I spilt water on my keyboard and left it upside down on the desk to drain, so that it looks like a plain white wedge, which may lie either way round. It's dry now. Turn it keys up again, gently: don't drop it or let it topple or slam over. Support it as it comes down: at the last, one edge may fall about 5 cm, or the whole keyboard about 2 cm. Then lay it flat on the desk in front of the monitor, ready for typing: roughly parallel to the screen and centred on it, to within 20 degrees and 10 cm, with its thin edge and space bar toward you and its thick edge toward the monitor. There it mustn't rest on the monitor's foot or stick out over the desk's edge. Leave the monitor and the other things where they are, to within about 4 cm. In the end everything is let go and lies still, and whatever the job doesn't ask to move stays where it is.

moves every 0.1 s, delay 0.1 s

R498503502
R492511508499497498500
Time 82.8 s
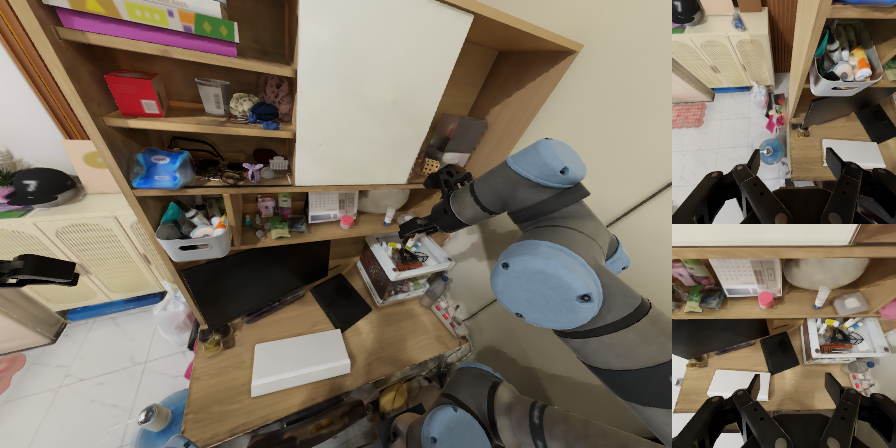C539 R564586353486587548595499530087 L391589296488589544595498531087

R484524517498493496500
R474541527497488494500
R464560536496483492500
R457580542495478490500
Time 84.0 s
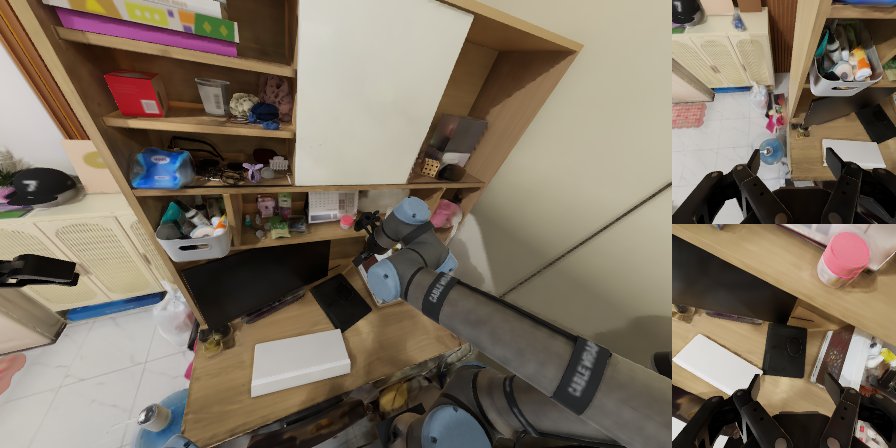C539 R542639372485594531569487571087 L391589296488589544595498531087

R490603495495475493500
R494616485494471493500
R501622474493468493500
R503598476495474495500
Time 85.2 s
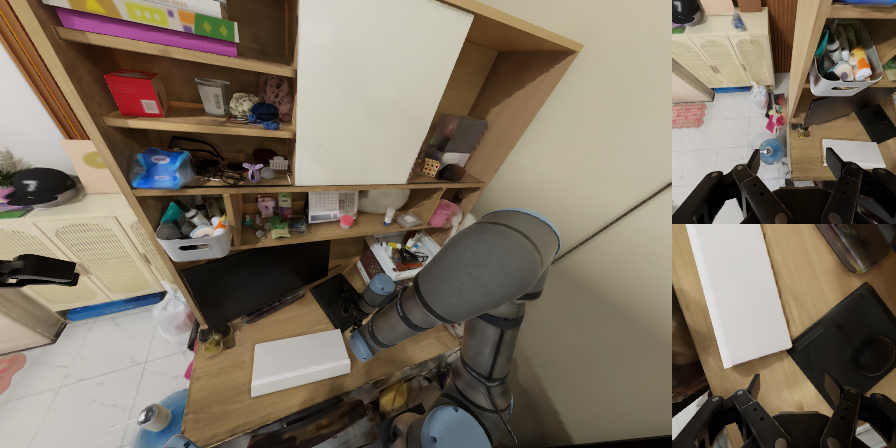C539 R547716348485599504499496600087 L391589296488589544595498531087

R522537452496480500500
R517525464497486500500
R511515477498491500500
R506509487499495500500
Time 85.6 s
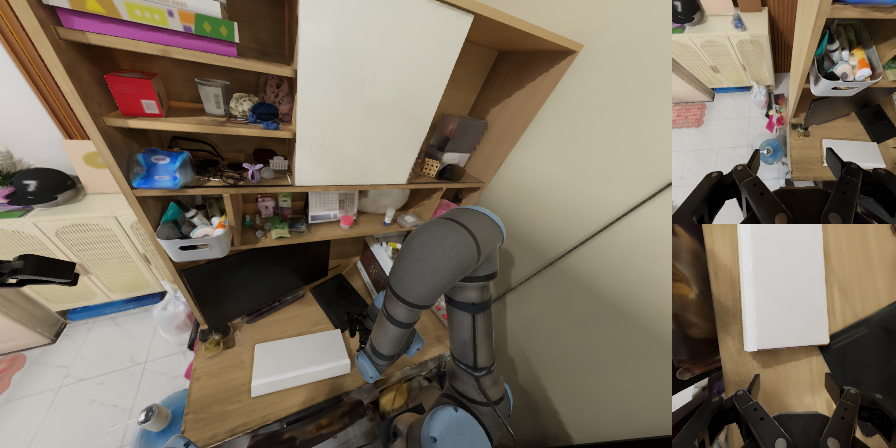C539 R552726336485599498481499598087 L391589296488589544595498531087

R503505493
R502502497
R501501498
hold
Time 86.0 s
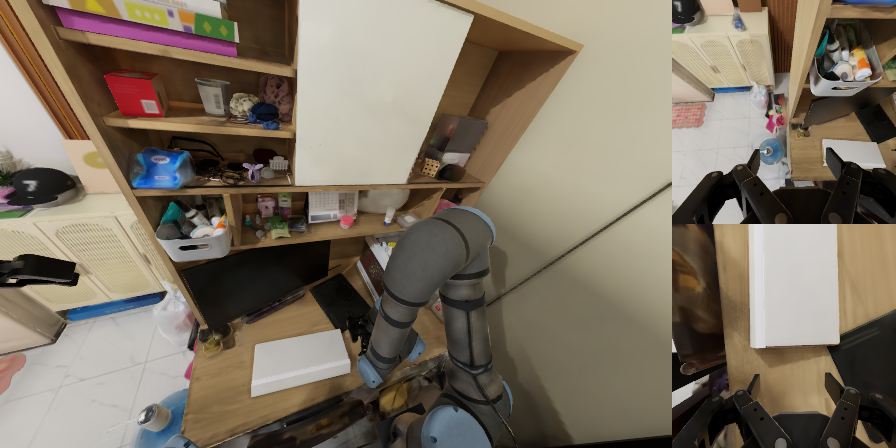C539 R553728333485599497478500597087 L391589296488589544595498531087

hold
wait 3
R499501501500500500484 L496505500499500499500
R499502501500500500484 L493510501499500498500
R499502501500500500484 L489514501498500497500
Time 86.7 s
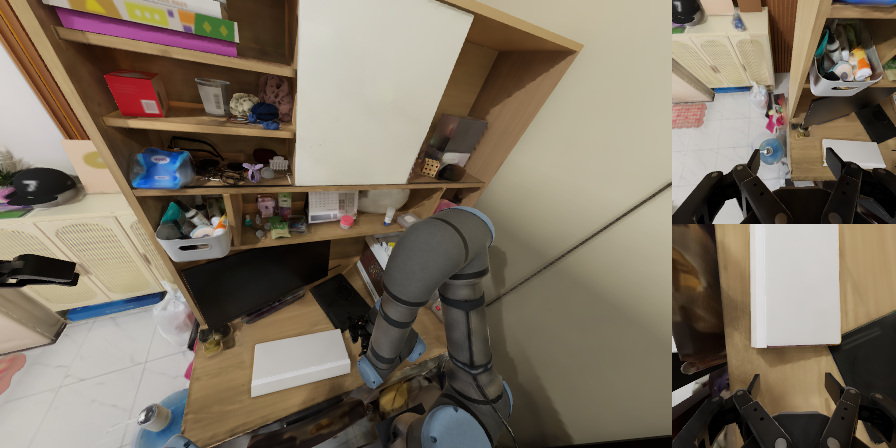C539 R554728333485599497478500597087 L391590296488589544595498531087

R499503501 L487518501497500496500
R499503501500500500494 L486519501497500496500
R499503501 L485520501497501495500
R499503501 L485520501497501495500
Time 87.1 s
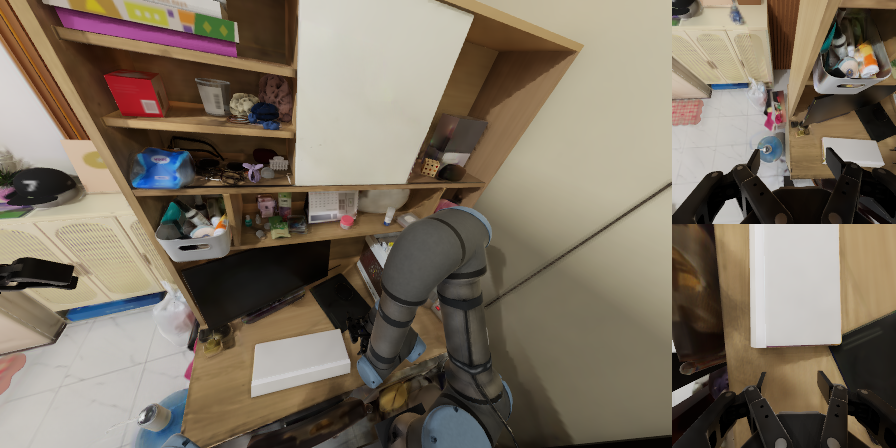C539 R554729333485599497478500597071 L388593296490590542595496531087

R499503501 L487517501497501496500
R499504501 L488517501498500496500
R499506501 L488518500498500496500
R499507501 L488519500498500495500
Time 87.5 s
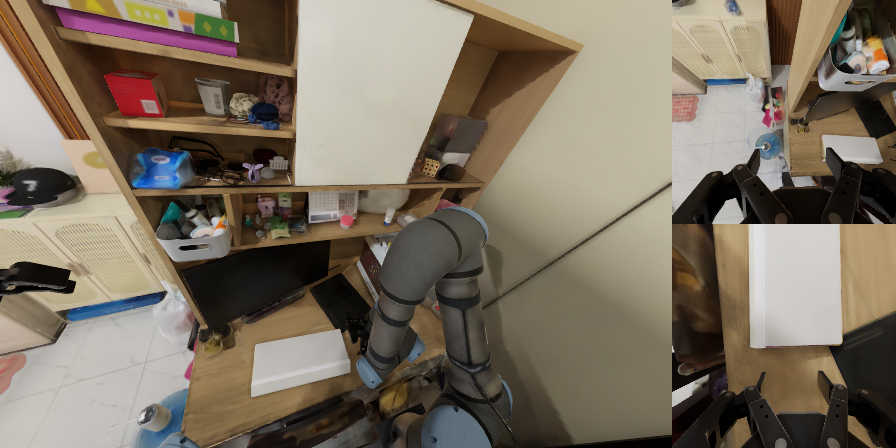C539 R553729333485599496478500597071 L385598297494591540595493530087

R499509501 L487520500498501495500
R499509501 L487521500497501495500
R498509501 L487521500497501495500
R498509501 L487521500497501495500
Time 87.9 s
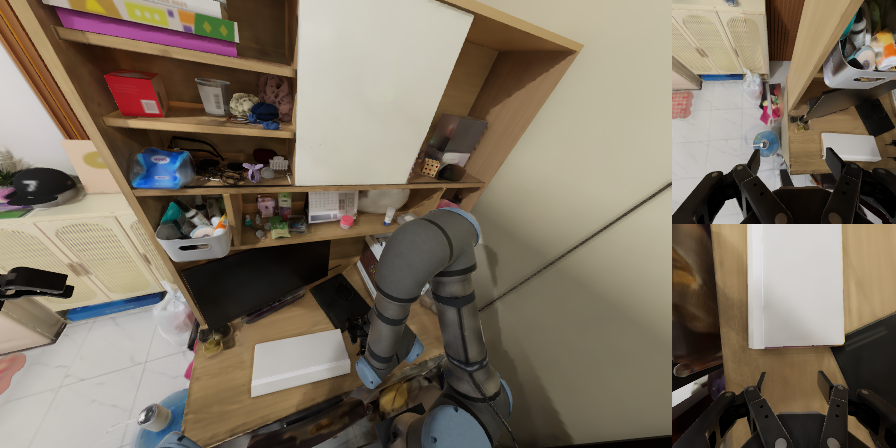C539 R553731333485599496478500597071 L382602297498592539595490530087

R498508501 L489518500497501496500
R499509501 L489519499498501496500
R499510502 L489519499498501496500
R499511502 L488520498498501495500
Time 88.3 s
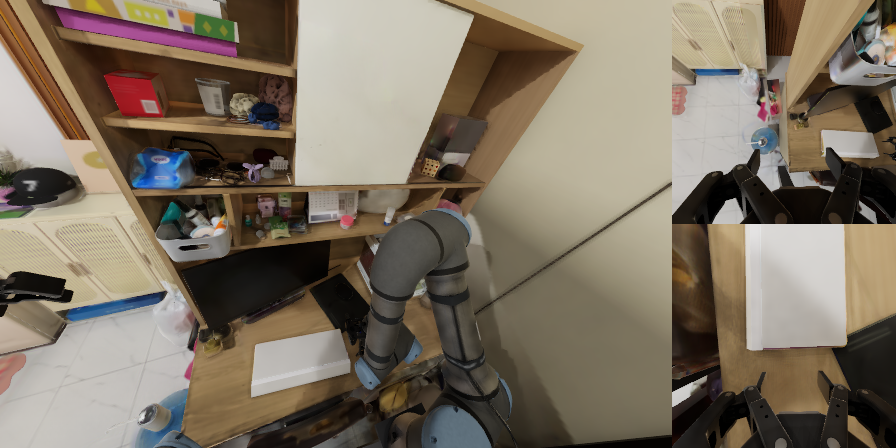C539 R553733334485599496477500597071 L379607297501593536595487530087

R499511502499500501500 L488521498498500495500
R499512501 L488522498498500495500
R499512501 L488522498498500495500
R499512501 L488522499498501495500
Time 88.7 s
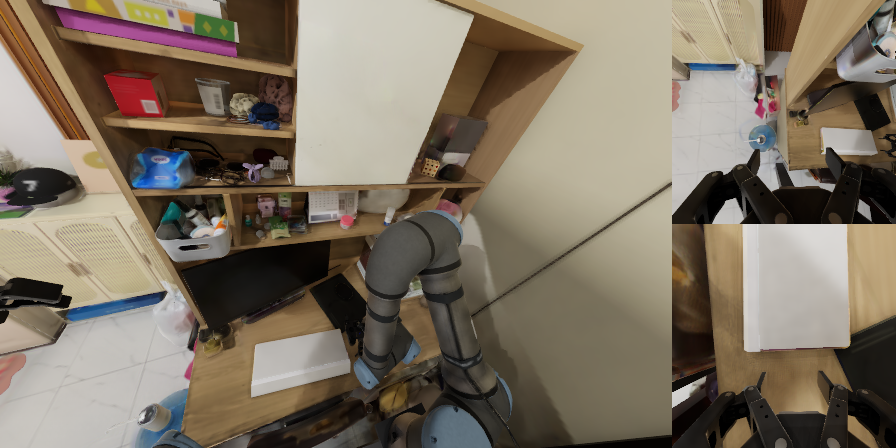C539 R553736334485599496477501597071 L376612296505594535594484530087

R499510501 L490519499498501495500
R498509501 L490519499498501495500
R497509501 L490519498498501495500
R496509500 L491521498498501495500
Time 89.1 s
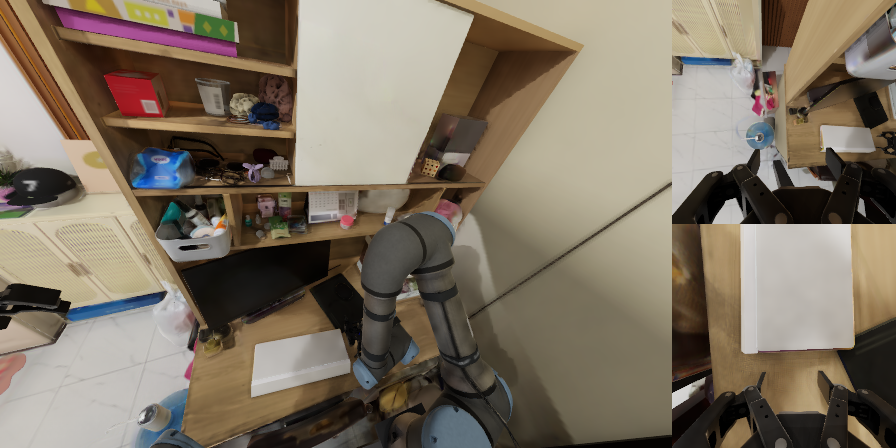C539 R553739334484599496477501597071 L374616296509594533594481529087

R495509500 L491522497498501494500
R494509500 L491523497498501494500
R494509500 L490523497498501494500
R494509500 L490523497498501494500
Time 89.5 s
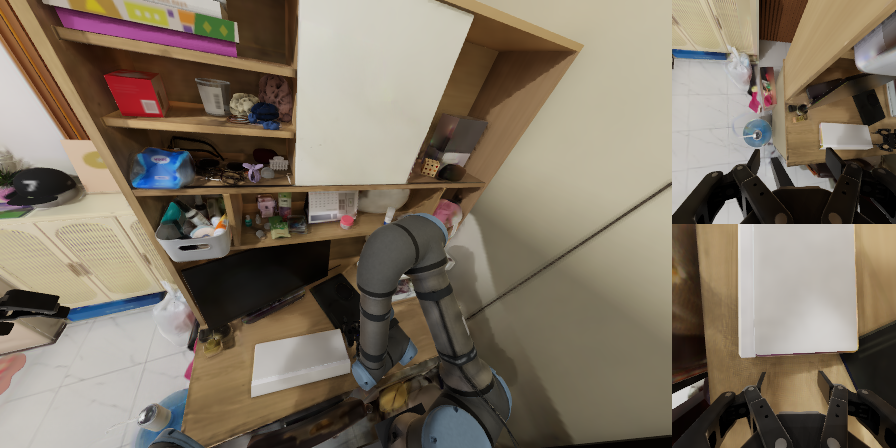C539 R552741334484599495477501597071 L371621295514594531593477529087

R495508500 L492520498499501495500
R494506499 L492520497499501495500
R493503499 L493520497499501495500
R492502499 L492521496499501495500
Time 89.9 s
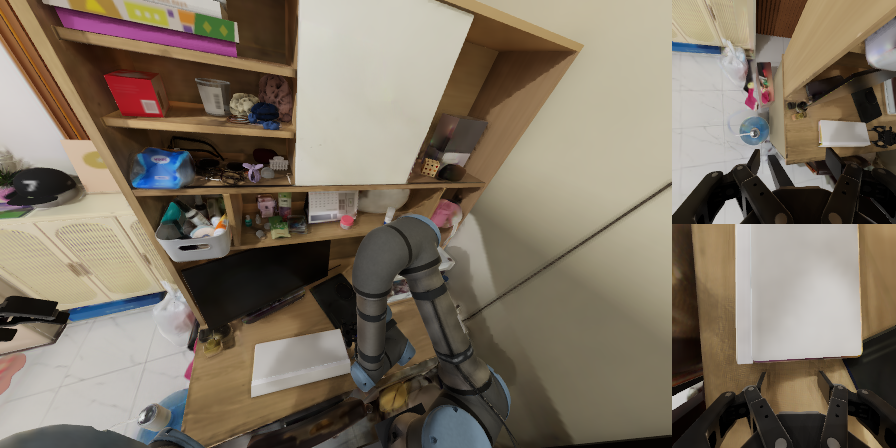C539 R550743334484599495477501597071 L369626294518594530592473528087

R491500499 L492522496499501494500
R491500499 L492523496498501494500
R491500498 L492523496498500494500
R490500498 L492523496498500494500
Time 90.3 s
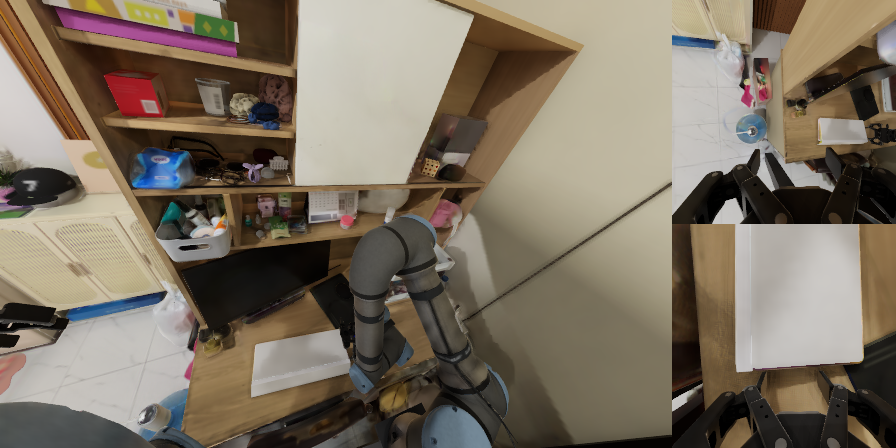C539 R548743333484599495477501597071 L367631293522593529591469528087

R492500499 L494520496499500495500
R488500499 L494520496499501495500
R484500500500499500500 L494521496499501494500
R480500500 L494522496499501494500
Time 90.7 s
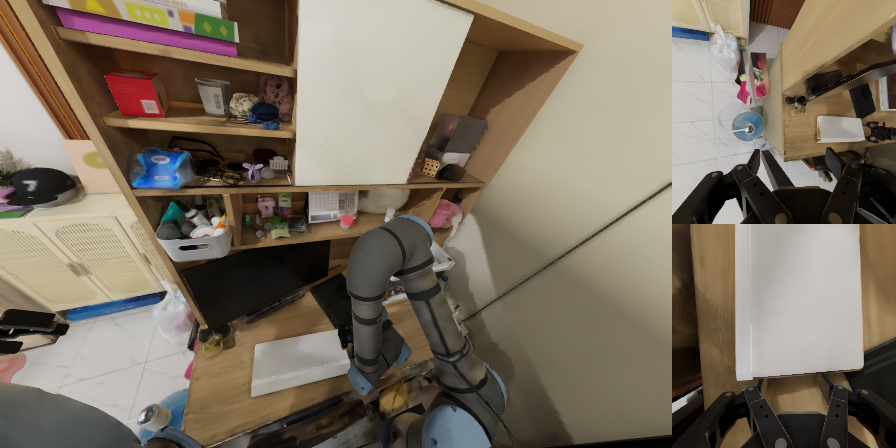C539 R546743333484599495477501597071 L366636292527592528590466528087

R477500500500498500500 L494523496499501494500
R475499500501497500500 L495523495499501494500
R474499500501497500500 L495523495499501494500
R474499501501496500500 L495523495500501493500
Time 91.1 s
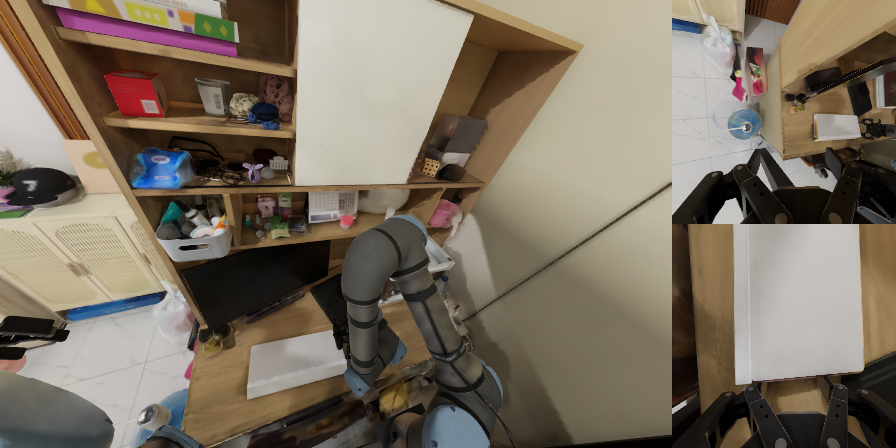C539 R541743332485599495476501597072 L364642291531591527588462528087

R477499501500497500500 L495521496500501494500
R477499501500497500500 L496521496500501494500
R476498500500497500500 L497521495500501494500
R475498500500497500500 L497522495500500494500
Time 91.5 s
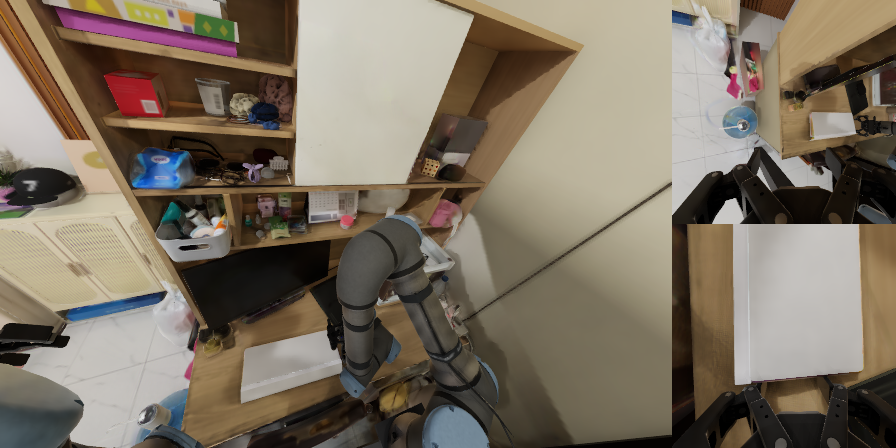C539 R536743332485599495473501596072 L363647290536590526586457527087

R474498500500496500500 L497522495500500493500
R474499500500496500500 L497523495500500493500
R474499500500496500500 L497523495499501493500
R474499500500496501500 L497523495499501493500
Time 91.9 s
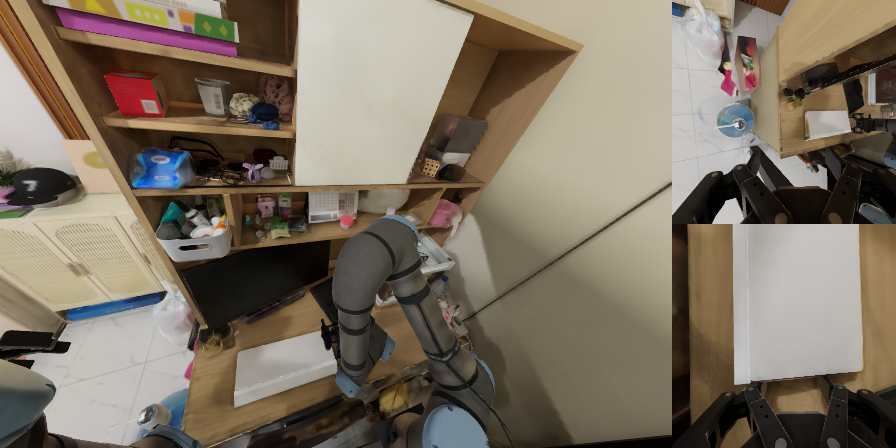C539 R530743332485599494470501596072 L362652289541588526584453527087

R475499500501496501500 L498522495499501494500
R475498499501497501500 L498521494500501494500
R475498498 L498521494500501494500
R475498497500497500500 L498522494500501494500
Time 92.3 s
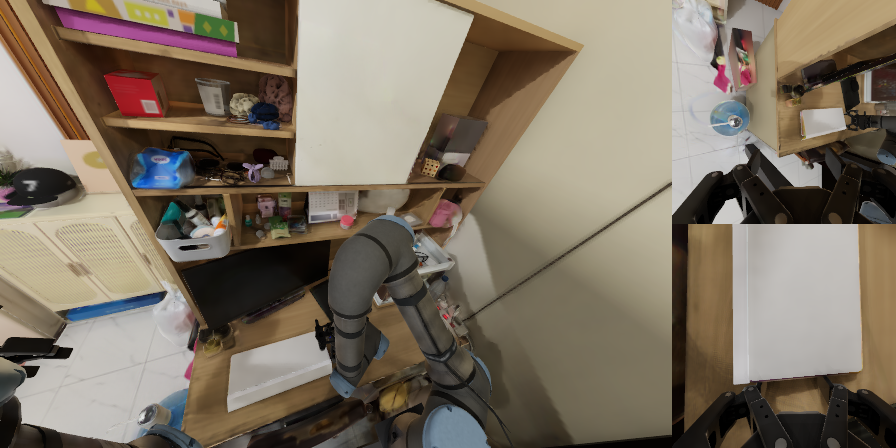C539 R524743332485599494467501595072 L362657288546585525582449526087

R474498497 L499523494500501493500
R474499497 L500523494500500493500
R474499496500497500500 L500524494501500493500
R474499496 L500523494501500493500
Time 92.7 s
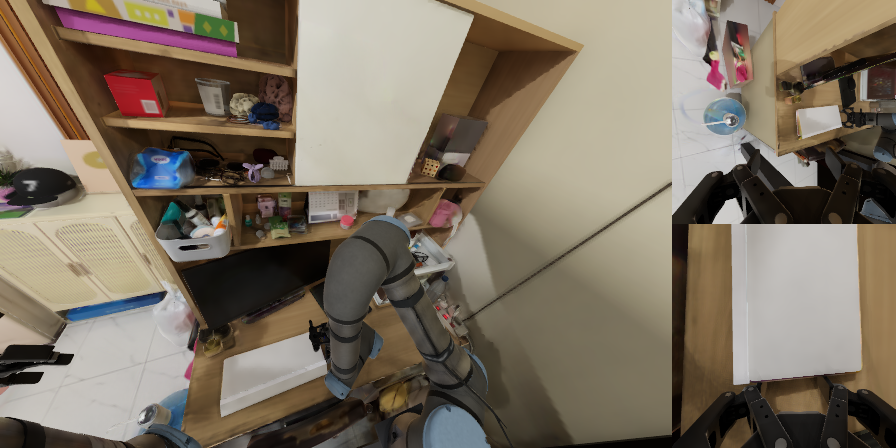C539 R519743331485599494466501594072 L361663286550583525579444526087

R476499496 L500522495501501493500
R476498496 L500522495501501493500
R476498495 L501522495501501493500
R476498494500499500500 L501522495501500493500
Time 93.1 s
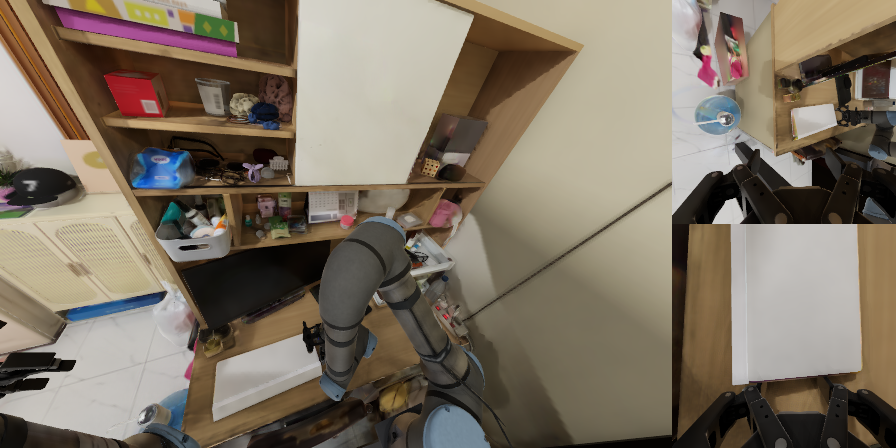C539 R513743330486599493464501593072 L361668285555580525576440525087

R475498493 L501522495501500493500
R475498493 L501522494501500493500
R475498492501499501500 L502523494501500493500
R475498492 L502523494501501493500
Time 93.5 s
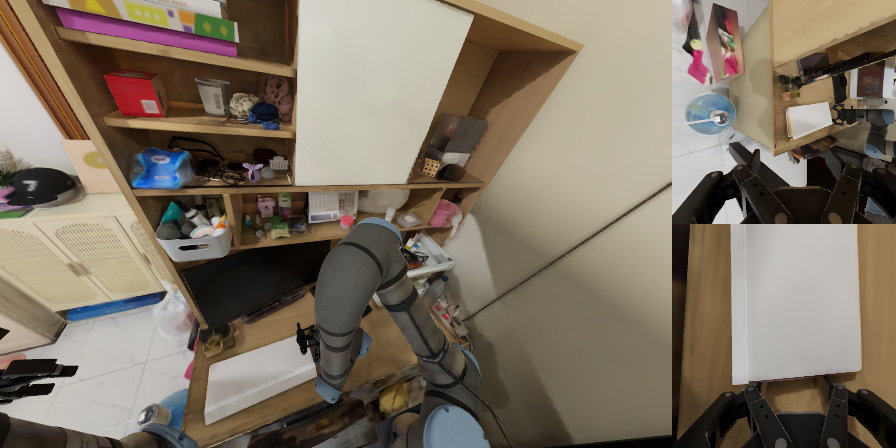C539 R508743328486599493463501593072 L362673284560576525572435524087

R476499493 L502521495501501493500
R476499493 L503521495501501493500
R476499493 L503521495501500493500
R476499492 L503521495501500493500
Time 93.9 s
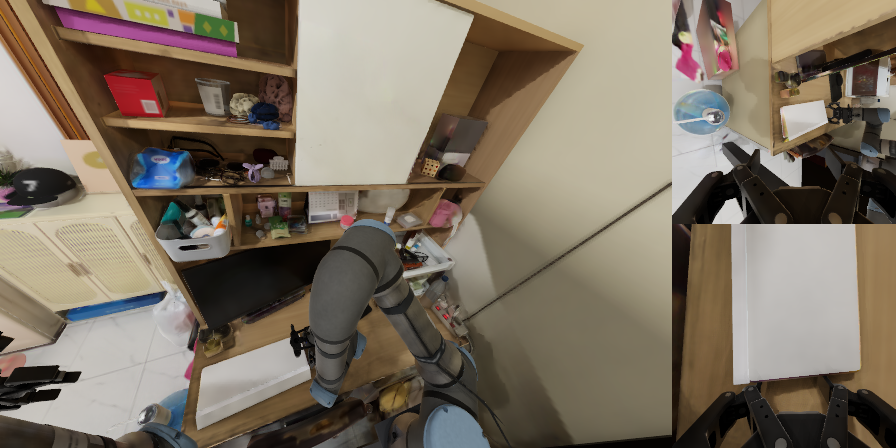C539 R502743326485599494463500593072 L362678282564572526568431523087

R477500491 L503522495502500493500
R476499491 L503522495502500492500
R476499491 L504523495502500492500
R476499491 L504523495502500492500
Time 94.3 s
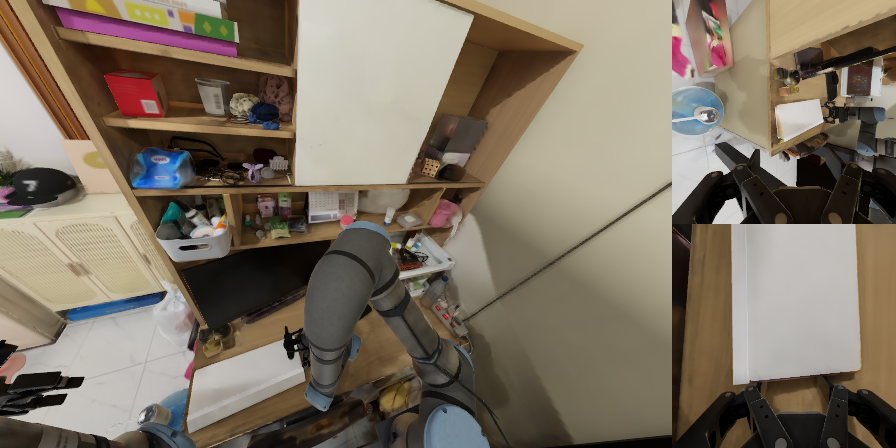C539 R497743324485599494463500593072 L363684281568568526564427522087

R477499492 L504521495502500493500
R477499492 L504521495502500493500
R477499492 L504521495502500493500
R476499491 L505521495502500493500
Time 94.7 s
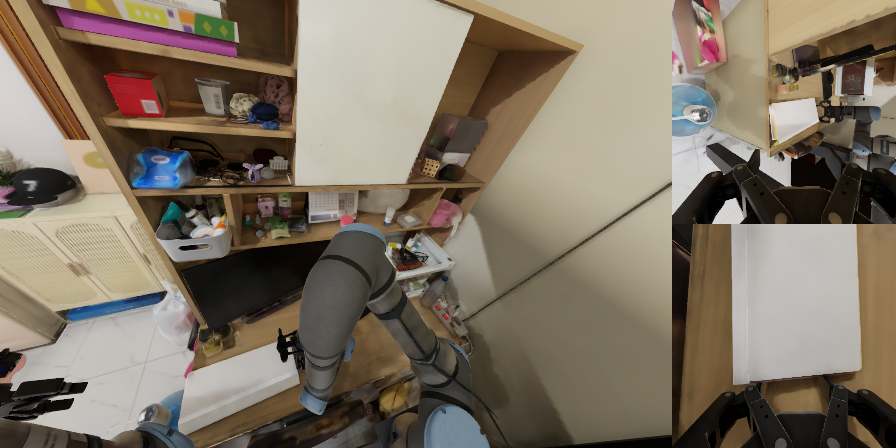C539 R492743322485599494463500593072 L364689280573563527560422521087

R476499491 L506521496502500493500
R476499491 L506522496502500492500
R476499491 L506522496502500492500
R476499491 L506522496502500492500
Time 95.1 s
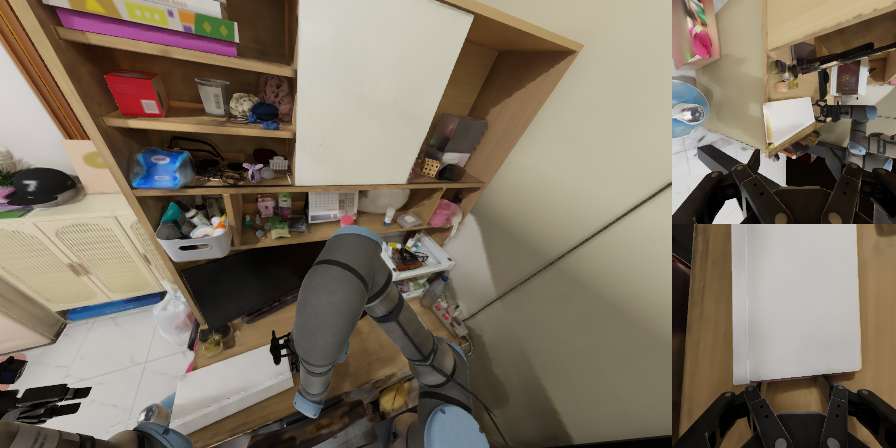C539 R486743320485599494463500593072 L366694279576558528555419520087

R477498491 L506520496502500493500
R483498494 L506521496502500493500
R489497496 L507521496503500493500
R494497498 L508522496503499492500
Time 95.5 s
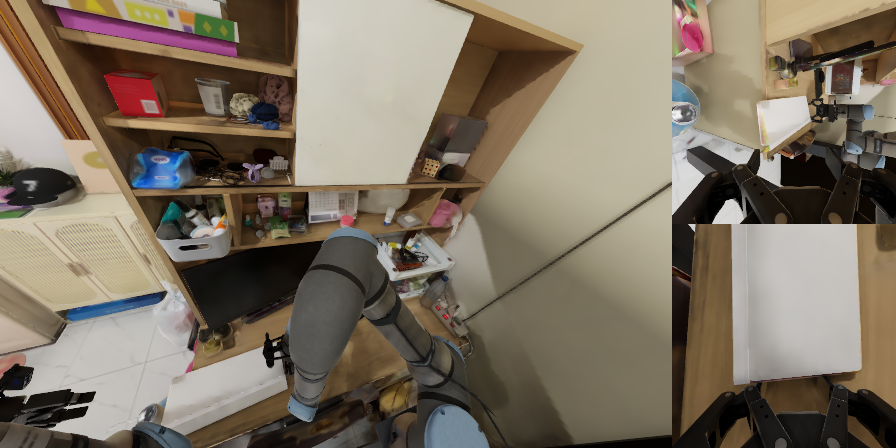C539 R481743318485599494463500593072 L367699278580553529550415518087

R497496500 L508522496503499492500
R499496501 L509522497503499492500
R500496501 L509522497503499492500
R500496501 L509522497503500492500
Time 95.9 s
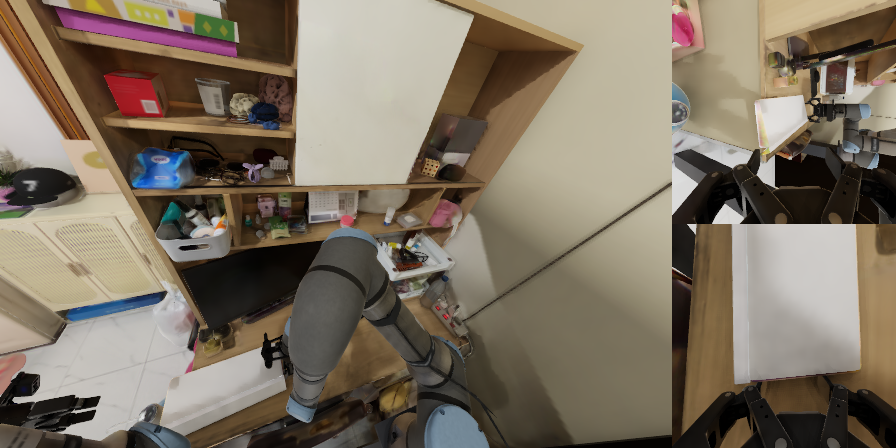C539 R481743317485599494463500593072 L369704277583547531544412517087

R501496501 L507519497502500493500
R501494501500499500515 L507519497503500493500
R502492502500499500515 L508519498503499493500
R503490502500499500515 L509520498503499493500
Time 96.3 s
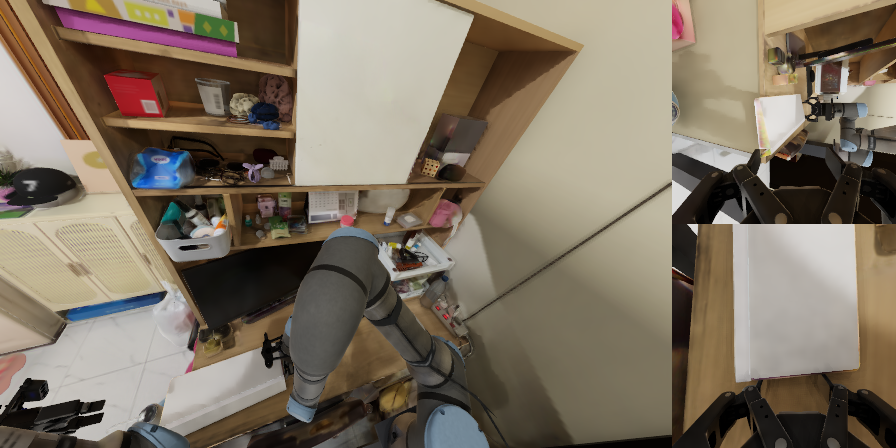C539 R481742317485599494462500593072 L371709276586541532538409515087

R503489502500500500515 L510521498503499492500
R504488503500500500507 L510522498503499492500
R504488503 L510522498503499492500
R504487503 L510522498503499492500
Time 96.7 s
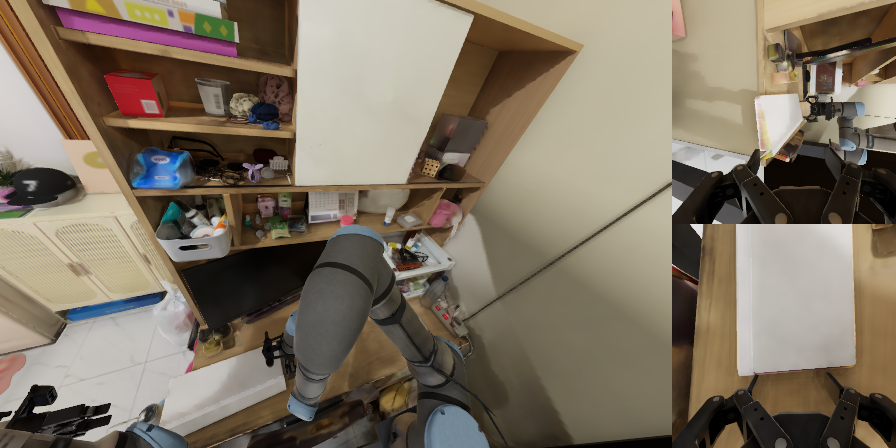C539 R482740318485599494462500593086 L373714276588535533533406513087

R503489502 L509519499503499493500
R502491502 L509519499503499493500
R501494501 L510519500503499493500
R500496501 L510520500503499493500
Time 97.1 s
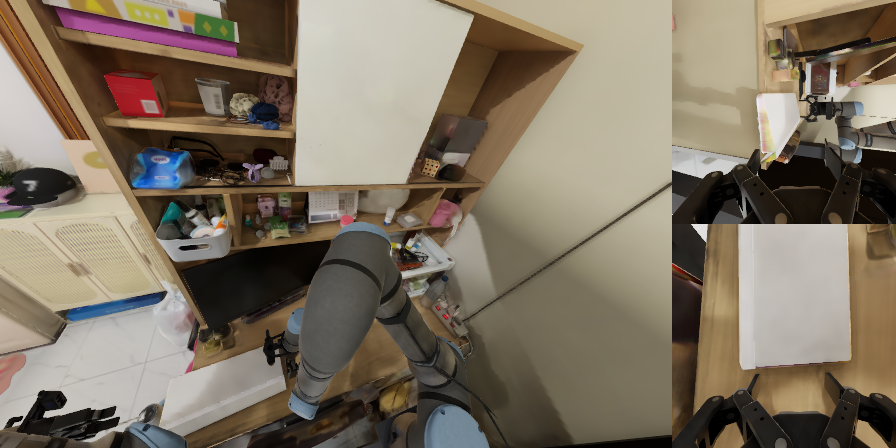C539 R483738318485599494462500593087 L376719275589529535527404510087

R500497501 L511521500503499493500
R500498501 L511521500503499493500
L512521500503499493500
L511521500503499493500
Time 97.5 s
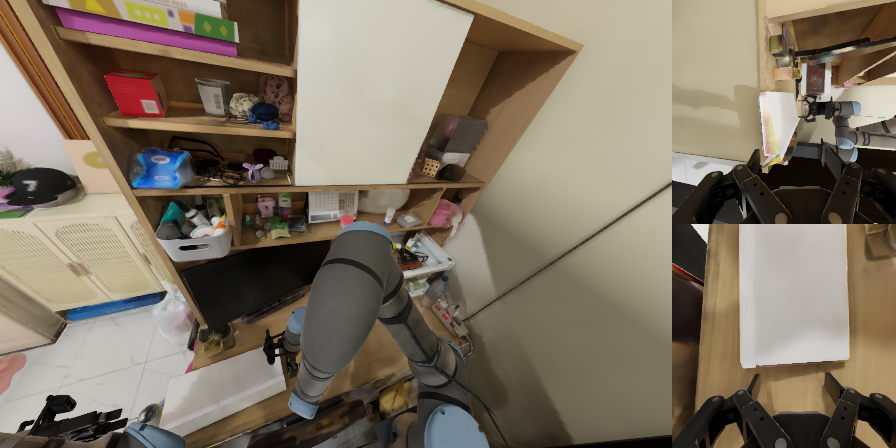C539 R483737318485599494462500593087 L378724275591523536521403508087

L510518500502499494500
L509517500502499494500
L509516501502500495500
L508515501502500495500
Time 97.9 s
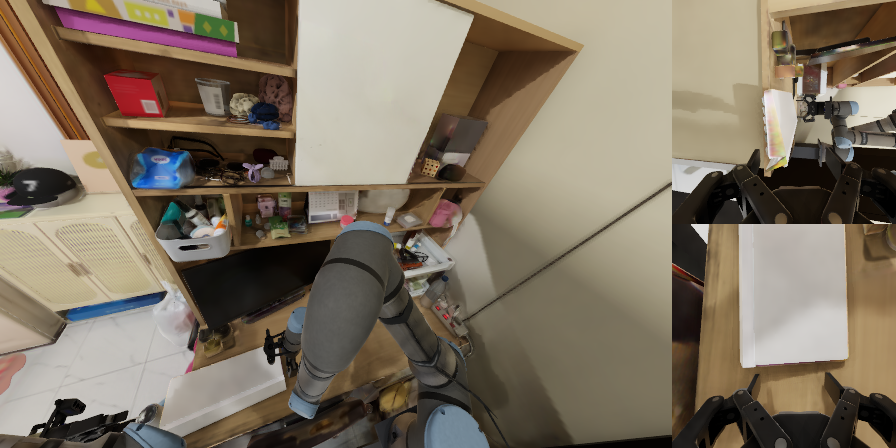C539 R483737318485599494462500593087 L381728275591517537516401506087

L508514501502500495500
L507513501502499496500
L507512501501499496500
L506511501501499497500
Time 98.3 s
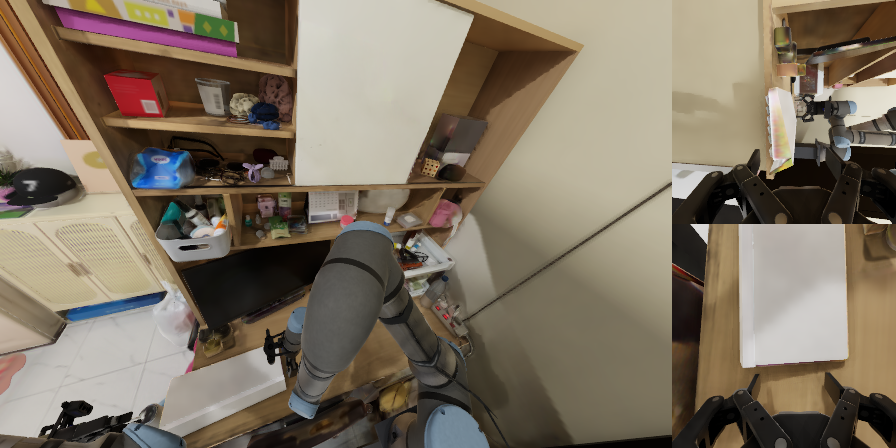C539 R483737318485599494462500593087 L383731275592513537512401505087

L505510501501499497500
L504509501
L504508501501500497500
L504507501
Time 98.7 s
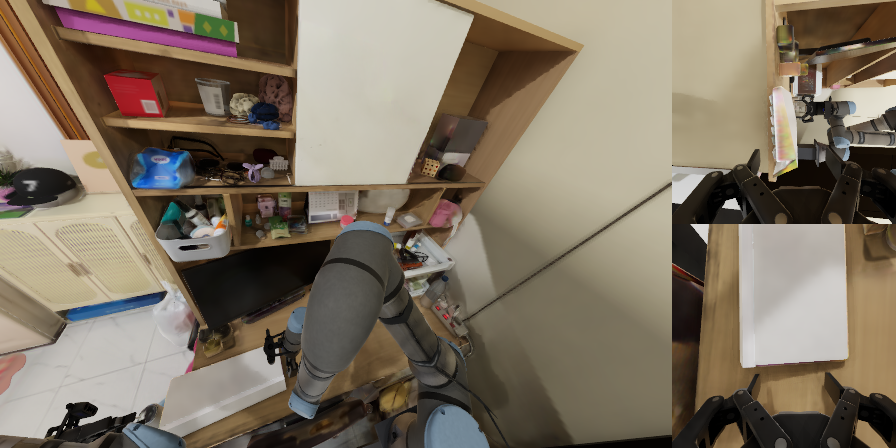C539 R483737318485599494462500593087 L384734275592510538510401504087

L504506501
L503505501
L503505501501500498500
L503505501
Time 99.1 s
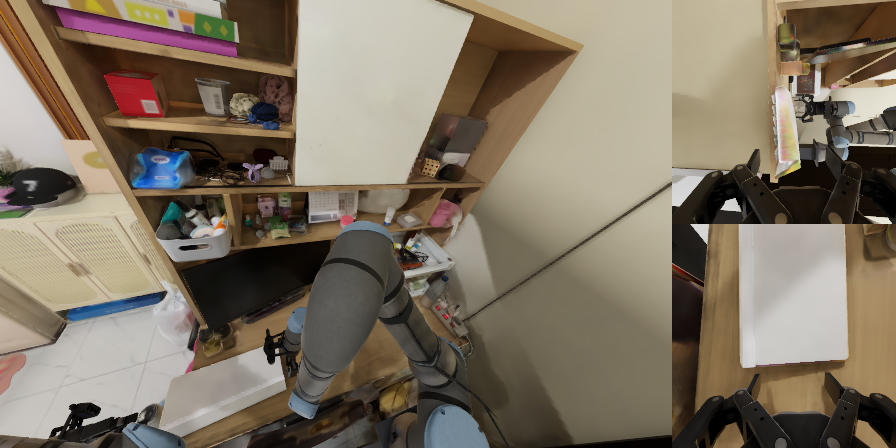C539 R483737318485599494462500593087 L385735275592509538508400504087

L503504501
L503504500
L502504500
L502504500501500499500
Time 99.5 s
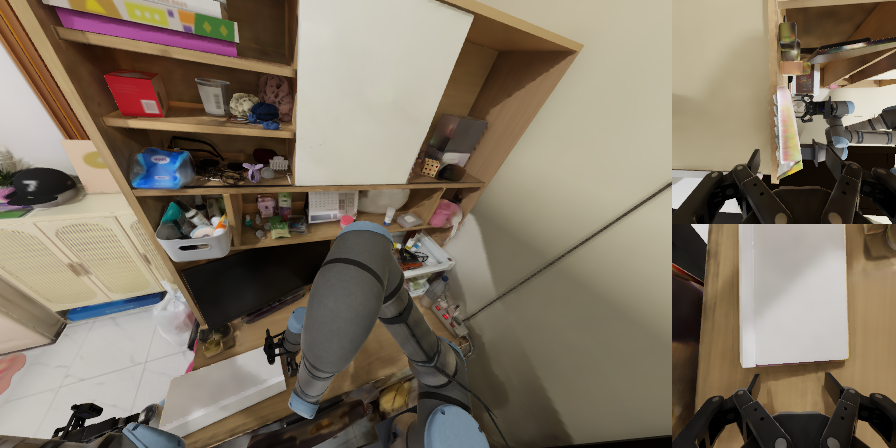C539 R483737318485599494462500593087 L385736276592507538507400503087

L502504501
L502504501
L502504501500499498500
L502504501
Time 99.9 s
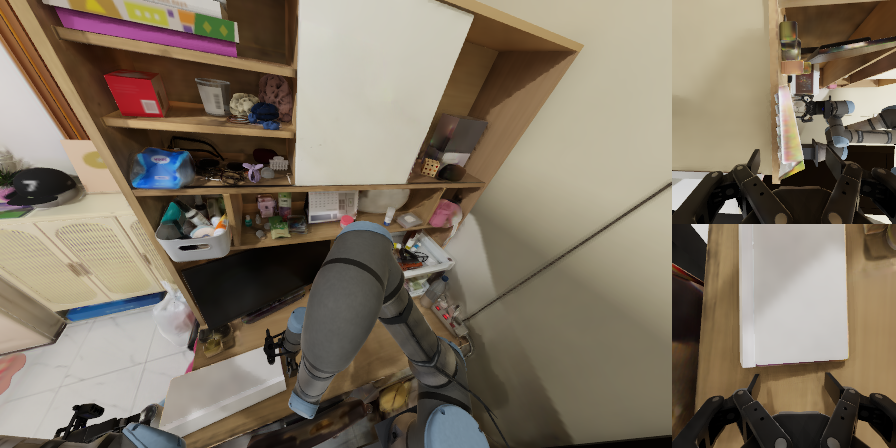C539 R483737318485599494462500593087 L386737276592507538506400502087

L502504501
L502503500
L501502500
hold
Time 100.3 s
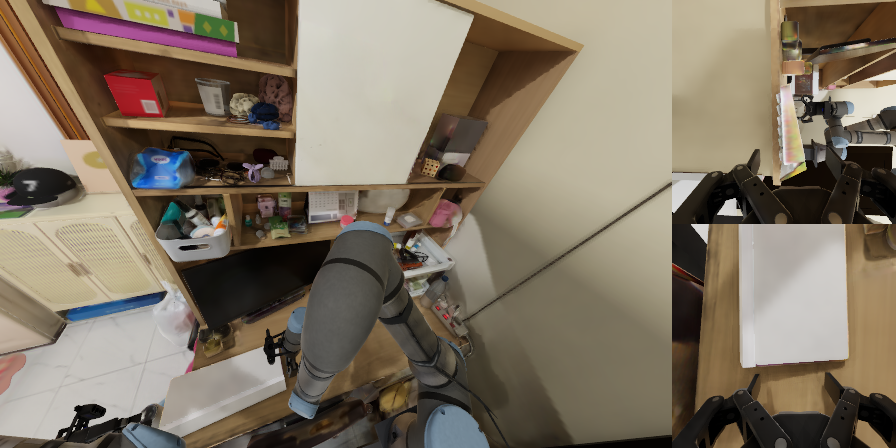C539 R483737318485599494462500593087 L386738276592506538505400503087

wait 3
R503496504
R512486517500502500500
R527469535500505500500
R548450555500509500500
R573432570500512500500
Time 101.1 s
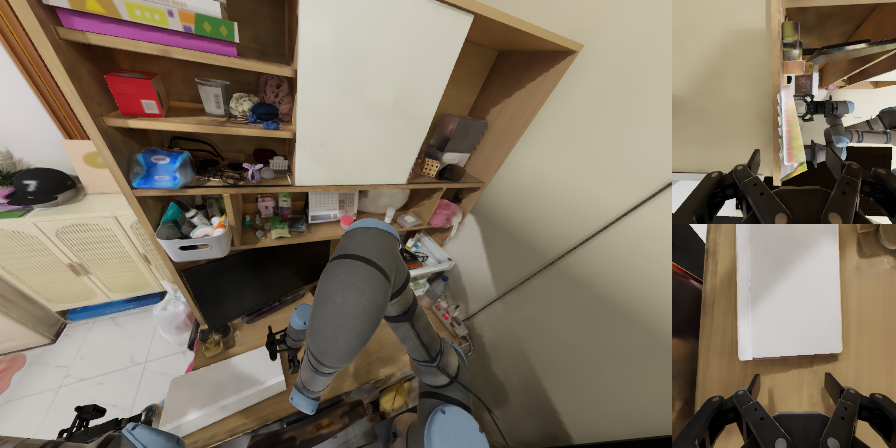C539 R485734322485599494464500593087 L387738276592505539505400503087

R564442558500510500500
R585432562500512500500
R606424559500514500500
R590438546500511500500
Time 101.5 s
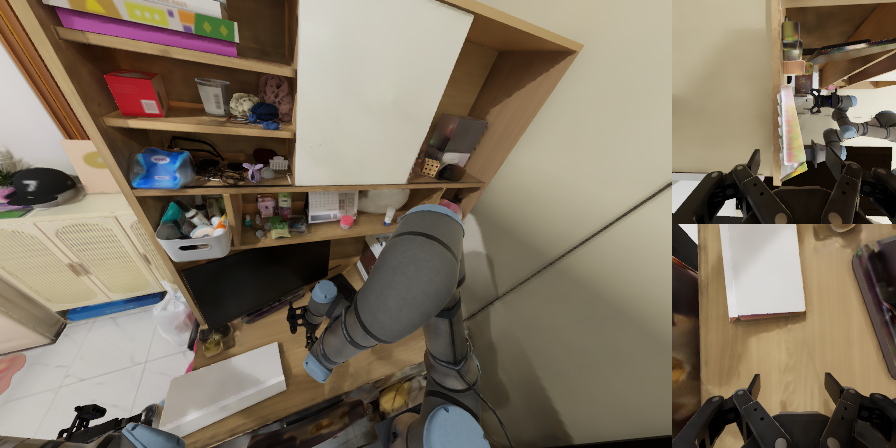C539 R501719337485599495472500596087 L387738276592505539505400503087

R612429541500514500500
R585448526500510500500
R606440519500512500500
R622436507500514500500
